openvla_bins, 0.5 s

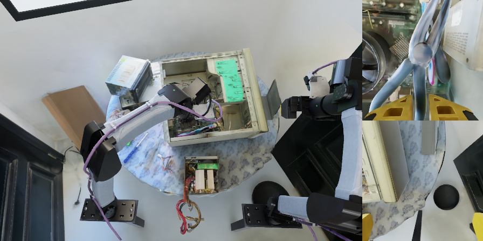R 389 -31 657, 0 7 100, 100 2 0, 93. L 37 -1 794, 19 23 96, 19 95 -26, 10. Camera 861, -1 -52 -85

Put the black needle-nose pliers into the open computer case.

128 128 128 128 128 128 255 126 139 166 127 128 132 0
